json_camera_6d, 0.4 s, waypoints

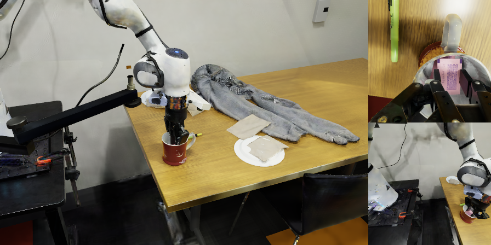R -29 77 1176, -2 84 55, 50 48 -72, 32. Camera 779, 1 -83 -55
{"arm": {"position": [-0.029, 0.077, 1.176], "rotation": [0.864, -0.264, 0.429, 0.503, 0.480, -0.719], "gripper": 0.032}}

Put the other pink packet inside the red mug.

{"arm": {"position": [-0.028, 0.075, 1.176], "rotation": [0.863, -0.267, 0.428, 0.505, 0.480, -0.718], "gripper": 0.000}}
